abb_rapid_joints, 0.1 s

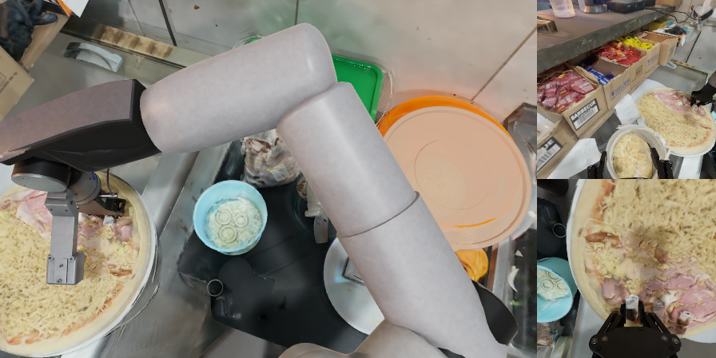R joints 110 10 -123 -74 31 9 63, 478 0 227, 10 5 -99, 71 70 11, 18. L joints 73 64 -100 -116 -69 56 -43, 365 421 451, 74 -33 -59, -40 -92 1, 70. Camera 123 -92 885, 29 -25 -92, -67 -74 0
T_ROB_R: MoveAbsJ [109.8,9.9,-123.0,-74.3,31.3,8.5,63.0], vmax, fine, tool0;
T_ROB_R: g_MoveTo 18.2;
T_ROB_L: MoveAbsJ [72.8,63.7,-100.1,-115.5,-68.8,56.5,-42.9], vmax, fine, tool0;
T_ROB_L: g_MoveTo 70.4;

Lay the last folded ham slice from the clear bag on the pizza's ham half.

T_ROB_R: MoveAbsJ [109.8,9.9,-123.1,-74.5,31.4,8.7,63.0], vmax, fine, tool0;
T_ROB_R: g_MoveTo 31.7;
